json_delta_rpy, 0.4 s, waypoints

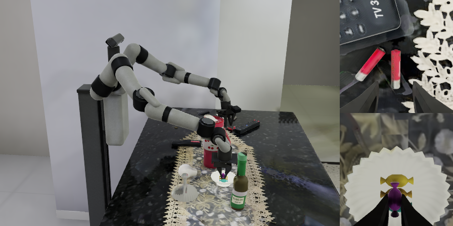R 525 -414 43, 0 14 -99, 100 -3 0, 12. L 574 202 26, 14 -21 -97, -82 -57 0, 36. Camera 438 -1755 800, -9 93 -34, 100 10 0

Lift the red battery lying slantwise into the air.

{"right": {"rotation": {"roll": 0.0, "pitch": 0.1, "yaw": 0.0}, "grip": 0.08}, "left": {"position": {"x": 2.0, "y": -3.1, "z": -11.6}, "rotation": {"roll": -0.3, "pitch": -0.3, "yaw": -0.7}, "grip": 0.41}}
